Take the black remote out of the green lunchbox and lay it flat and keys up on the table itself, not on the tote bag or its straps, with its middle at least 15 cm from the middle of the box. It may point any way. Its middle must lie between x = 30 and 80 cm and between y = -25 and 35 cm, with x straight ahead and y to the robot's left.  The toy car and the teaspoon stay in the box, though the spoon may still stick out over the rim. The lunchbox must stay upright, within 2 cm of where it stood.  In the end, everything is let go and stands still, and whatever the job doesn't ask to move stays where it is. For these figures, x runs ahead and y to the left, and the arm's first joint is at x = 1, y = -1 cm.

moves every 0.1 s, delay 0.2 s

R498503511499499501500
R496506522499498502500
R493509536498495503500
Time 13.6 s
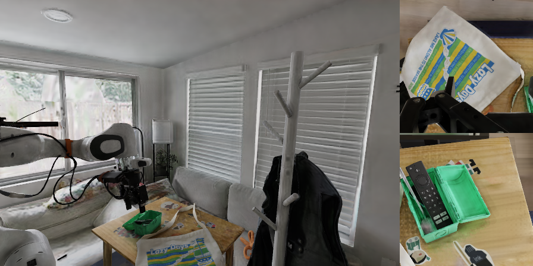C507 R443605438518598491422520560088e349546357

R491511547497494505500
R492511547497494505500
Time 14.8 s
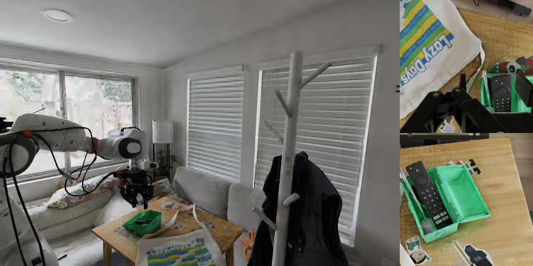C507 R436617471505598481408512537056e372534382

R493505520496495507500
R494503515497496506500
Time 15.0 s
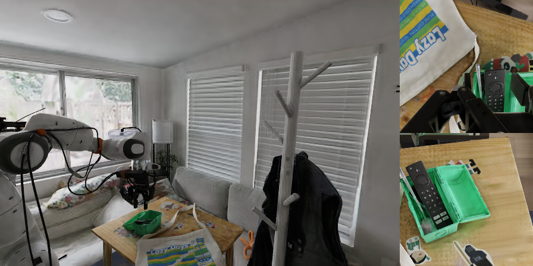C507 R436620475503598478406510532052e376534387

R494502513498496505500
R493502511498496504500
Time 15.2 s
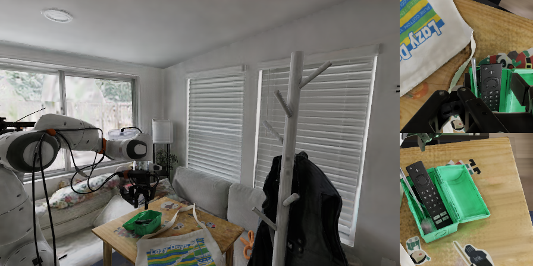C507 R435622478501597476405508530052e379534391

R493502510498497504500
R493503509498497504500
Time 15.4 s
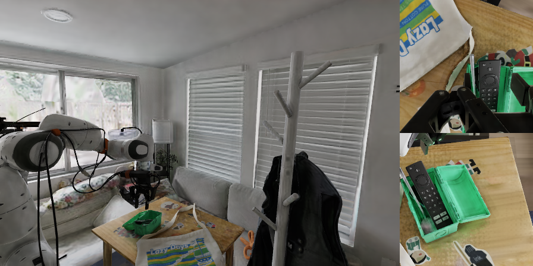C507 R435622480500597476404507528052e380534393

R493503509498497504500
R494503509498497504500
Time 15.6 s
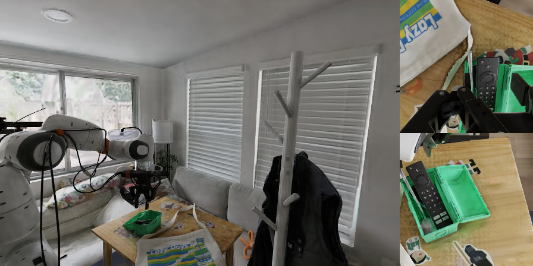C507 R435623481499597475404506527052e381534394

R494502508498498504500
R494500505499499503500
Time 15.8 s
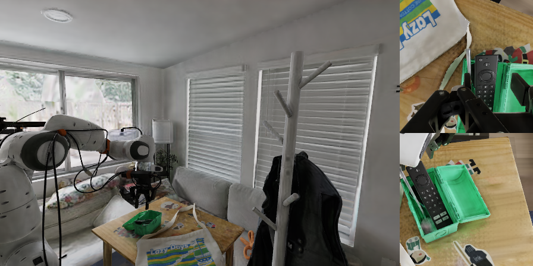C507 R435624483499597474403506526052e382534396

R495498503
R495497501
